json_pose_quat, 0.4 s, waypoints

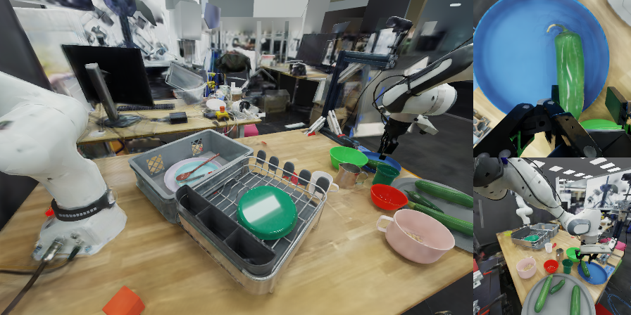R 681 -244 85, 2 -1 -100, -73 68 -2, 52. Camera 193 573 520, 80 -25 -55, -28 -96 2
{"arm": {"position": [0.681, -0.244, 0.085], "rotation": [0.006, -0.401, 0.916, -0.006], "gripper": 0.052}}

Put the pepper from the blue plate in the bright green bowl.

{"arm": {"position": [0.686, -0.251, 0.020], "rotation": [-0.004, -0.449, 0.893, 0.005], "gripper": 0.053}}
